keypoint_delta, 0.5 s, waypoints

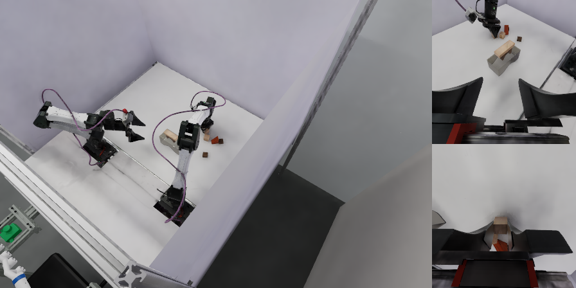R -71 1279 890, -23 94 23, 74 2 67, 30. L -412 1144 788, 96 26 10, 11 -1 -99, 90. Camera 1301, 0 85 52, 100 0 0

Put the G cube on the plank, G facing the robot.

R460422482505500503495499495 L500500499500501496500500505
